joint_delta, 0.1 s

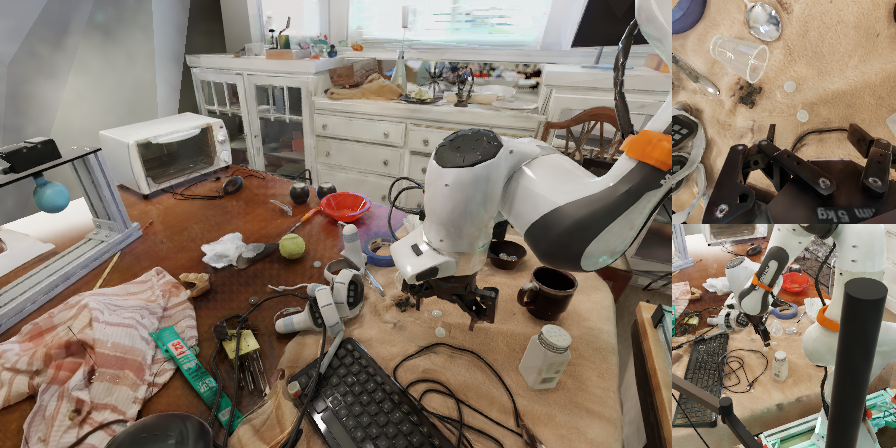R joints -20 13 32 -141 -37 143 -48, 447 72 56, 1 -26 -97, -100 -2 0, 88. Camera 380 533 506, 46 -72 -52, -85 -53 -1

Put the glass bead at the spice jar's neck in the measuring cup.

R500505499506501498500499
